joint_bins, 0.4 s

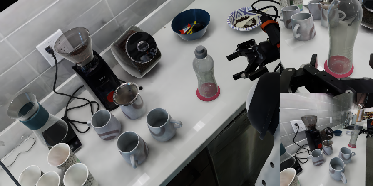R joints -23 47 10 -78 50 81 51, 628 71 120, -25 91 -32, 97 26 -2, 88. Camera -1 -1 846, 54 39 -75, 23 -92 -31

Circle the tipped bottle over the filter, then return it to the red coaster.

129 128 126 128 130 127 127 255
